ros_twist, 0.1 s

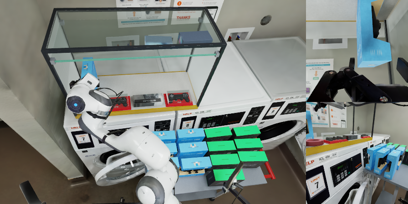R 716 257 233, 84 11 -53, -12 99 2, 71. Camera 4 -12 1028, 58 -8 -81, -5 -100 7

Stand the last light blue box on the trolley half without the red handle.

twist: {linear: {x: -0.003, y: 0.007, z: -0.001}, angular: {x: 0.00, y: 0.00, z: 0.00}}
gripper: {position: 0.071}
